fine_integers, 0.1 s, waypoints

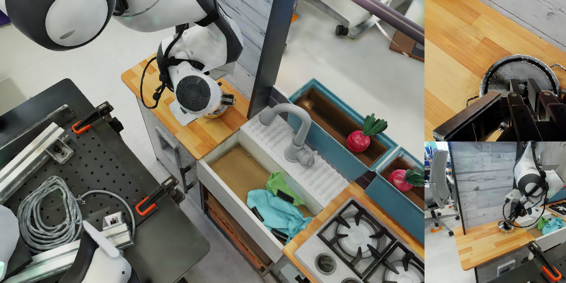R 619 70 50, 43 37 -82, 64 -77 -1, 17. Camera 248 -392 881, 30 37 -88, 78 -63 0
61924,6997,5027,-26460,-9596,-8226,1669

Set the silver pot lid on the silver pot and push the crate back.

61788,7000,5130,-26432,-9629,-8128,3584
